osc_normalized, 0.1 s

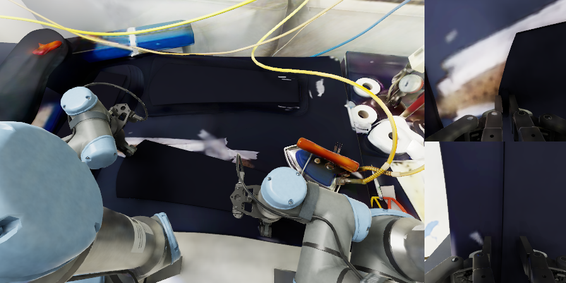R 198 -96 24, -1 0 -100, 100 -4 -1, 32. L 364 379 22, 0 0 -100, -37 -93 0, 9. Camera 72 1 758, 44 10 -89, 11 -99 -6

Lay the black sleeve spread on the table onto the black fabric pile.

[0.000, -0.003, 0.006, 0.000, 0.000, 0.000, 1.00, 0.000, 0.000, 0.000, 0.000, 0.000, 0.000, 0.99]
